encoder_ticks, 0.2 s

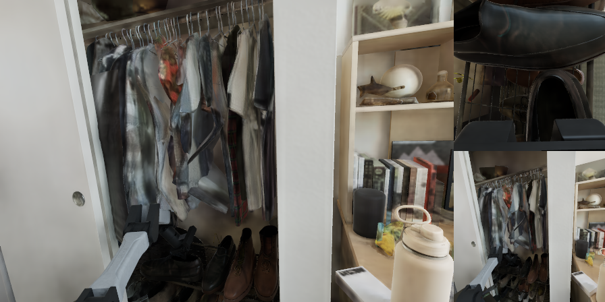R joints 37 175 144 -48 31 107, 498 312 -174, 45 -30 -84, -88 -34 -34, 8. Camera -111 -440 492, 79 59 -18, 59 -80 -6
2470,4038,3686,1507,2396,3269,8

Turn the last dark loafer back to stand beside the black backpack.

2473,4013,3705,1458,2402,3271,0
